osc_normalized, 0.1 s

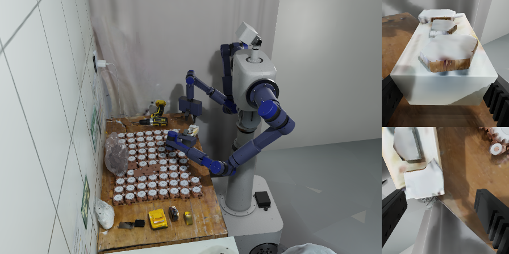R 316 -183 104, -1 1 -100, 79 -61 -1, 51. L 335 -96 43, -46 -82 -35, -87 50 -1, 51. Camera 515 1619 1291, -9 -82 -56, -99 11 0

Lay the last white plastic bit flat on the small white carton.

[0.013, -0.024, 0.009, 0.000, 0.000, 0.000, -0.23, 0.000, 0.000, 0.000, 0.000, 0.000, 0.000, 0.72]
